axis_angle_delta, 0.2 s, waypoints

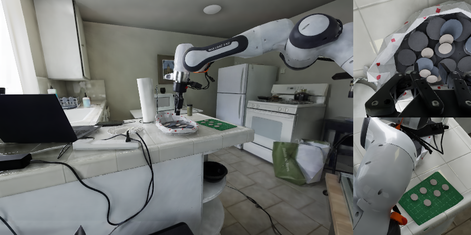R 771 87 91, 14 3 -99, -77 63 -9, 42. Camera 230 694 237, 65 -73 -21, -75 -67 -2

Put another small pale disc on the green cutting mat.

position: 2.4 4.3 -1.1; rotation: 0.16 -0.20 -0.97 7.5; gripper: 4.1
